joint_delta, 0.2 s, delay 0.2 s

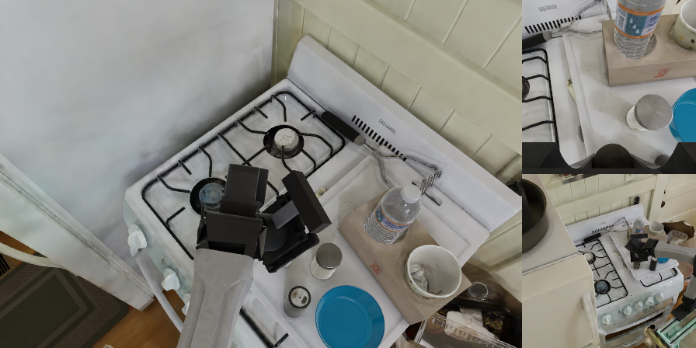R joints 26 91 77 -50 34 48, 348 95 142, 57 -34 -75, -50 -86 1, 40. Camera 148 9 815, 38 27 -88, 58 -82 1

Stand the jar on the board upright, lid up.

R500500500500502501528
